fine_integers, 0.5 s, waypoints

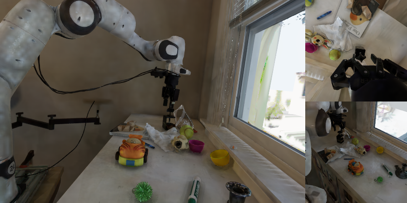R 627 283 124, -5 0 -100, -16 99 1, 65. Camera 329 -562 266, 24 96 -14, 97 -23 8
62713,28315,12359,2459,-30859,-28,6488

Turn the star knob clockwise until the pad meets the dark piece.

63918,28032,12909,16523,-26752,65,6493
